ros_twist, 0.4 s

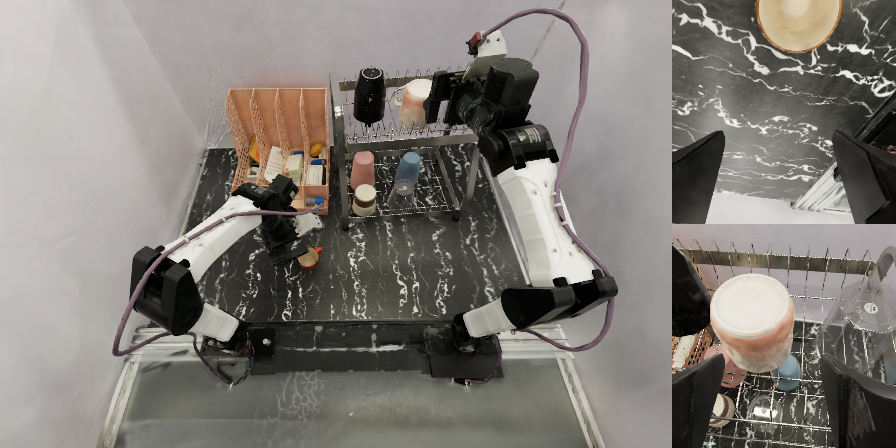R 436 -220 441, 97 17 -19, 17 -99 0, 78. L 229 191 121, 5 -14 -99, -94 -35 0, 88. Camera -125 11 849, 51 2 -86, 0 -100 -3

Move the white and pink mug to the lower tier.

right_twist: {linear: {x: 0.009, y: 0.021, z: -0.013}, angular: {x: -0.01, y: 0.01, z: 0.06}}
right_gripper: {position: 0.079}
left_twist: {linear: {x: 0.000, y: 0.000, z: 0.000}, angular: {x: 0.00, y: 0.00, z: 0.00}}
left_gripper: {position: 0.088}
